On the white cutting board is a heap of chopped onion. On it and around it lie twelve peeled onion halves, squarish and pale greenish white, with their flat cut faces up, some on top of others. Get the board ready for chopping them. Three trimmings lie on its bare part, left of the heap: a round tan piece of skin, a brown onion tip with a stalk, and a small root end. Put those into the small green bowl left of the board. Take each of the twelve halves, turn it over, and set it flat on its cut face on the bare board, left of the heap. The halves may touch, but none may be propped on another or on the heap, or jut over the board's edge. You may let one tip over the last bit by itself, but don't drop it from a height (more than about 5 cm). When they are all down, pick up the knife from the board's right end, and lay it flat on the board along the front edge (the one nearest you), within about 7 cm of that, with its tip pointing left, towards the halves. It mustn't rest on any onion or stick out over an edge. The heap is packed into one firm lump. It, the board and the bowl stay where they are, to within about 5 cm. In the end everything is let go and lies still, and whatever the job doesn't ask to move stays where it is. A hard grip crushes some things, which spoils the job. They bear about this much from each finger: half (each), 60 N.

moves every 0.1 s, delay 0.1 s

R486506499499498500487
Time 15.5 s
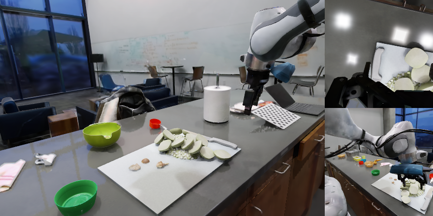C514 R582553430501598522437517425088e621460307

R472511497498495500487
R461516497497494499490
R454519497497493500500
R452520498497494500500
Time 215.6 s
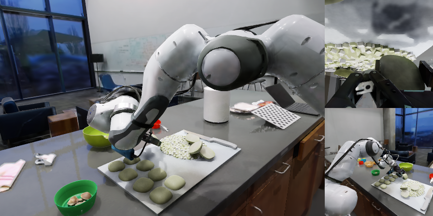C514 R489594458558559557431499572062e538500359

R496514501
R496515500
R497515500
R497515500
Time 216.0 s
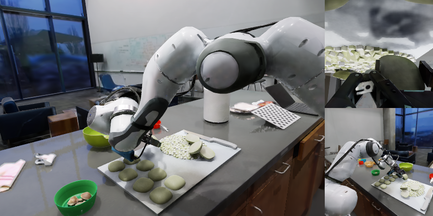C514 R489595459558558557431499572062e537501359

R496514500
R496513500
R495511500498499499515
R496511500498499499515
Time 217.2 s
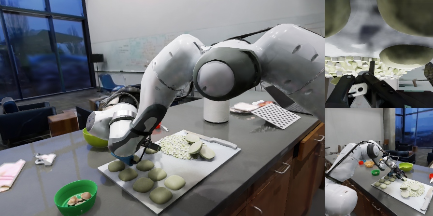C514 R487599459558558557430500572077e536504360

R502499499
R502499499
R501499498
R501499498
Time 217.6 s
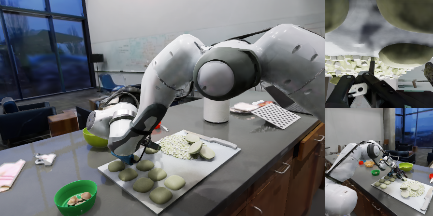C514 R487599459558558556430501572077e536504360

R500499498
R501499498
R501499498
R501499498
R501499498
R501499498
R501499498
R501500498
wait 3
R503485497499502504500
R504469494499504507500
R512464491498508513509
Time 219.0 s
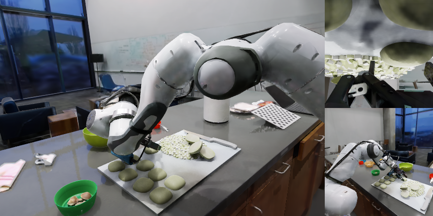C514 R487597458558560555431500573077e538501360

R520465488497511518509
R529474485496513522507
R533483483496514525500
R536490481497514526500
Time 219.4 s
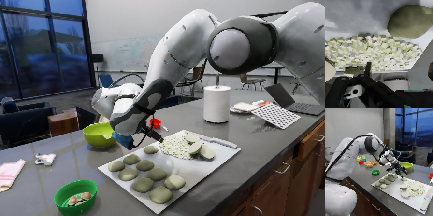C514 R493587455553572545441493580086e546489359

R537493479497514526500
R537495477497514526500
R536495476497515526500
R536494477497515525500
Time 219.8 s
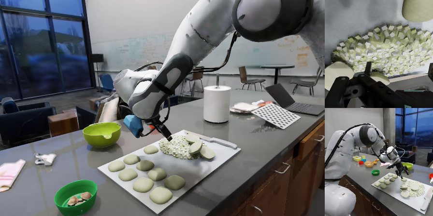C514 R503584451539585535455485588086e559476357

R535493478497515525500
R535493478497516526500
R534493479497516526500
R535492480498516525500
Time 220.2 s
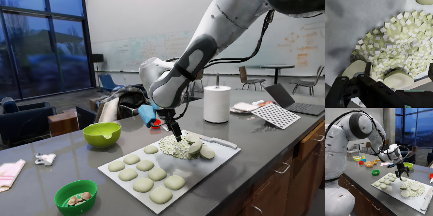C514 R513583445523594525472482594086e573466353

R535491480498516525500
R534490481498516525500
R534490482497515525500
R526491489499510518500
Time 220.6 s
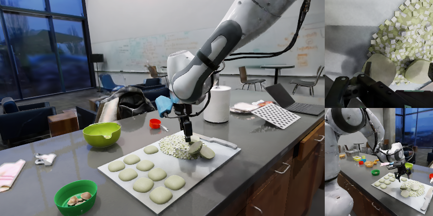C514 R523581439503598518492482598086e585460347

R524490491499509516500
R521491493500509515500
R519491495499509515500
R515493499500506511500
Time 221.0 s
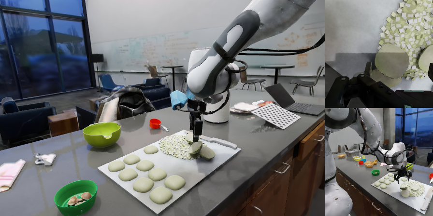C514 R529580435490598515503485599086e593457341

R514492501501505509500
R512492503501505509500
R511493504501505508500
R511493505501505508500
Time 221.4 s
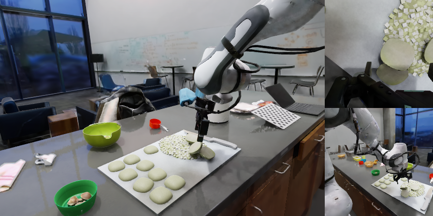C514 R533579433483598514508488599086e598456338

R511493505502505507500
R510492505502505507500
R510492504501505507500
R508493506501504506500
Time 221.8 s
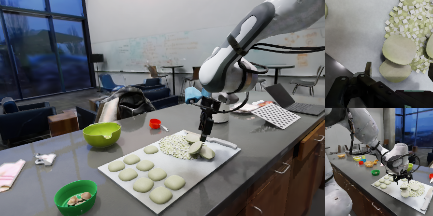C514 R535578432478597513512489599086e600456336

R505493508502503504500
R503494509502503503500
R501495509503502502500
R501496510502502502500
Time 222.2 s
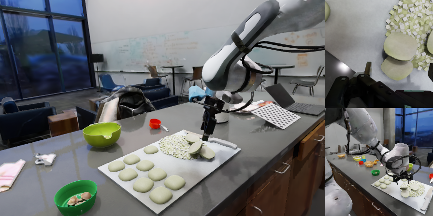C514 R537578431475596513514490599086e602456335

R501496510502502502500
R500496509
R500497506
R498498504
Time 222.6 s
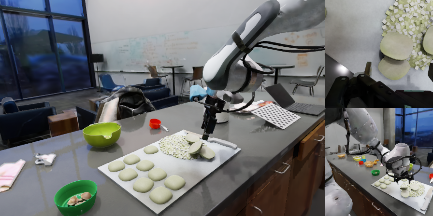C514 R537577433474595515516489598086e602456335

R498498503
R498499502
R499499502
hold
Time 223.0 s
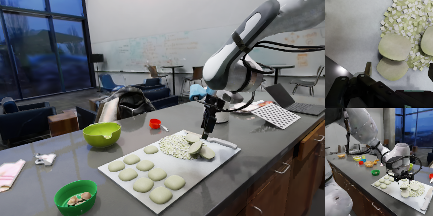C514 R537576433474595516516488598086e602456335

hold
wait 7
R488507502501499507500
R476511505503499514500
R472516508505499518500
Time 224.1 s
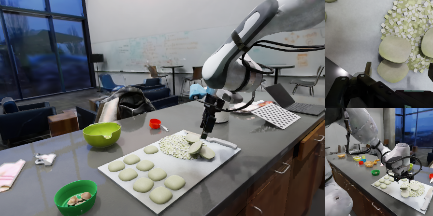C514 R533576433467593515516490598086e601456336

R480517509505499512500
R485519510505500510500
R490514511505500507500
R494519512505501506500
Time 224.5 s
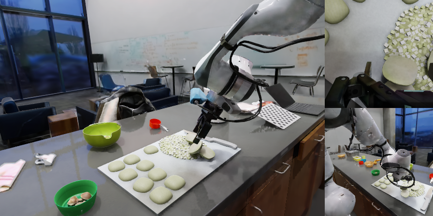C514 R526581433452586516516491598086e596457341

R499525512504501504500
R503530511503501501500
R506533510
R505529509
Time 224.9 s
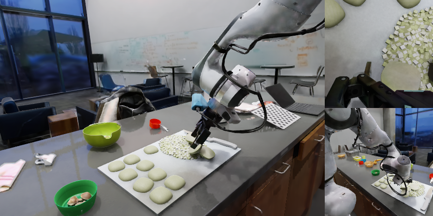C514 R526588435448583519517489598086e590458344

R504525508
R504518507
R504513505
R505508504
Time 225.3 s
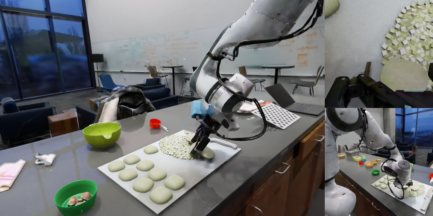C514 R525594437449584519517488598086e584460348

R505504503
R505503502
R505502502
R506503501
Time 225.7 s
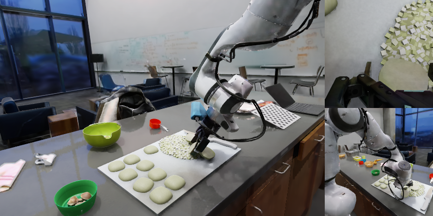C514 R525595437449584519517488598086e583461348

R506503501
R505502501500501499462
R503501500500500499462
R502501500500500500465
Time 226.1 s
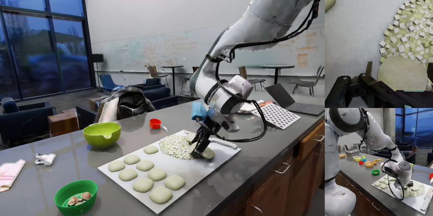C514 R526595438450584519517488598073e583461349

R501500499500500500475
R501500499500500500480
R501500499500500500480
R501500499500500500480
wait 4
R500487497501499498490
R498474496501499497490
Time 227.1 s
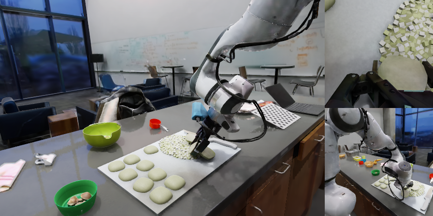C514 R526595438450584519517488598068e583460348

R496461493502498493490
R494461491501499494490
R491457485502498493490
R492465484502499494490
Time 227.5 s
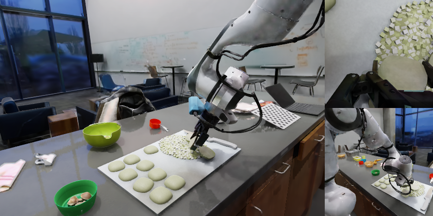C514 R526587439456588519512485598068e588459345

R492464482502498492490
R493468483502499493490
R492462482503498490490
R494468484503499493490
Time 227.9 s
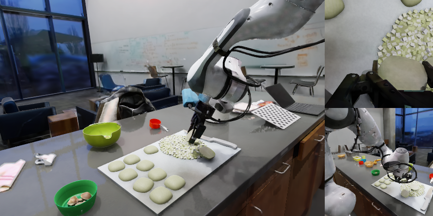C514 R523579436464591520506481598068e595457341

R497477486501500496490
R500486488
R502493491
R501495492
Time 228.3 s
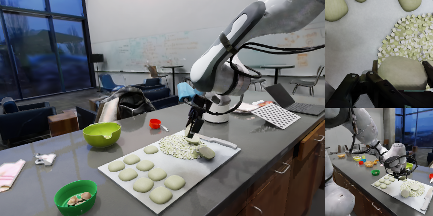C514 R523574435467592521504479598068e598456338

R499495492
R499495491
R499495492
R500496494
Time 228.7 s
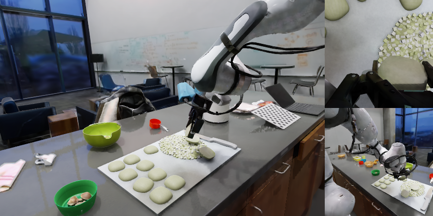C514 R522574433468592521504480598068e599456337

R500497497
R501498499
hold
hold
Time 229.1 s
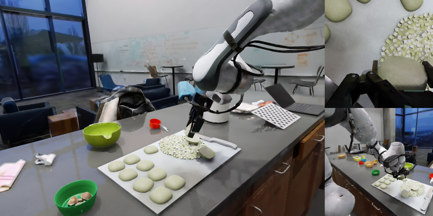C514 R523573432467592521505480598068e600456336

hold
R499501501
R499501501
R499501501
R499501501
R499501501
R499501501
R496505500502496492490
R492509499503493485490
R488512498504491479490
R484514500504490477490
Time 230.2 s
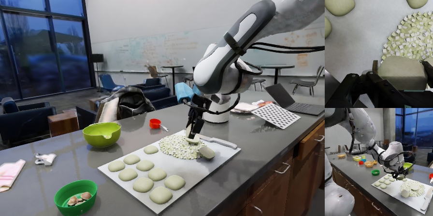C514 R522574430477595521496477597068e599456337

R482514503505489476490
R482514505505489476490
R481514506505489476490
R481514505504489476490
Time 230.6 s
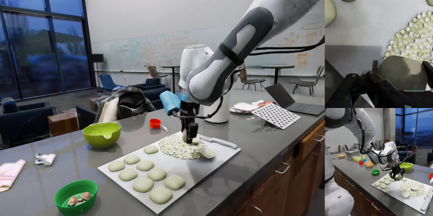C514 R519578428499597526479475594068e592457339

R479514504504489476490
R477514503504488476490
R476515502505488476490
R476516501505488475490
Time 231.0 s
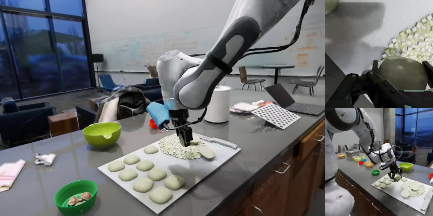C514 R516581428519593532462477590068e583459343

R476517501504488475490
R476517500504488475490
R476518501504487475490
R476519501504487475490
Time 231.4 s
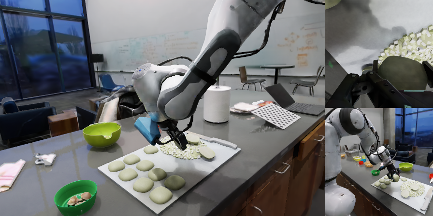C514 R512584427538583540447484583068e573464346

R478521500504487475490
R479522500503487475490
R482525500502489478490
R485526501501491482490
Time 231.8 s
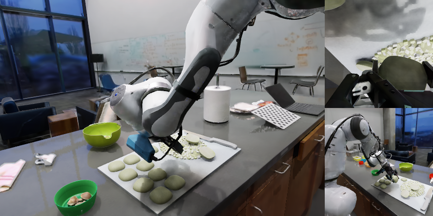C514 R509588426551570550435493576068e562470349

R488522502499493487490
R491520502498495492490
R492516501498496495490
R493514500498497496490
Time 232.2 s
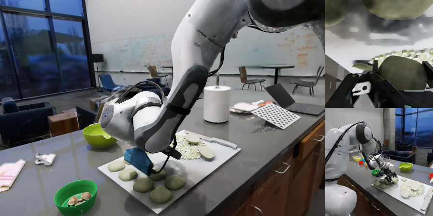C514 R508594427555564553432497574068e555475350

R494512499498497497490
R494513499497497498490
R494514499498497498490
R494514498498497498490
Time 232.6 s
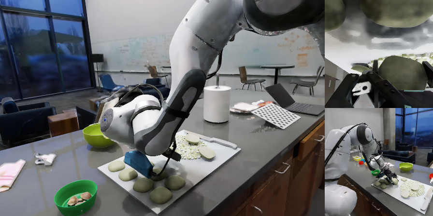C514 R508595427556564553432498573068e554476351

R493514499498498499490
R493513498498498499490
R492512498498498499490
R492511498498498499514
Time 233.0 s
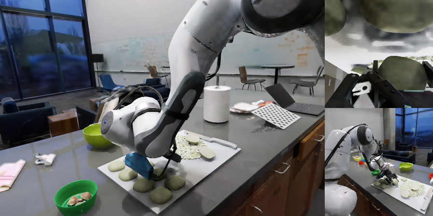C514 R508597427556563553432499573068e553477351

R492510498498498500513
R493509498498498500513
R493509498498498500506
R494509498498498499500
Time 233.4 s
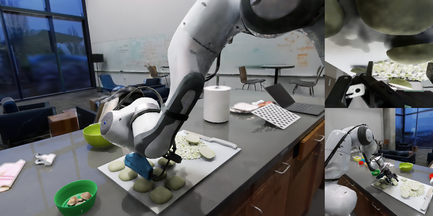C514 R508597427556563553432499573081e553477351

R494509498498498499500
R495507498498498500500
R496505499
hold
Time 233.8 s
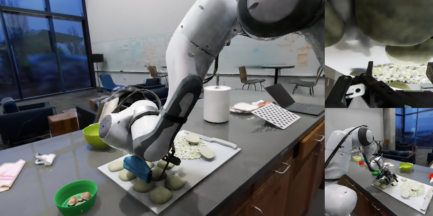C514 R506599426555564554431499572081e551478351

hold
R501498500
hold
R501499498
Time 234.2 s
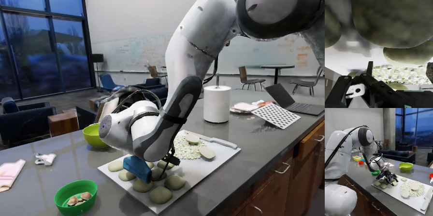C514 R506599427555564554430500572081e551478351

R501499498
R501499498
R501499498
R501499498
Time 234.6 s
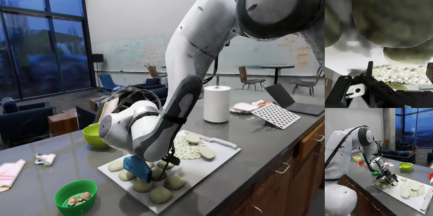C514 R506599427555564554430500572081e551478351

R501499499
hold
hold
hold
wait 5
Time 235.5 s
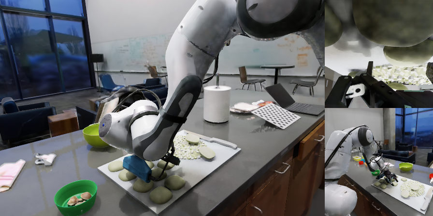C514 R506599427555564553430500572081e552478351

R501487499496497500500
R501473498493494500500
R505471500487490501507
R510474503483486502507
R517483505480484502505
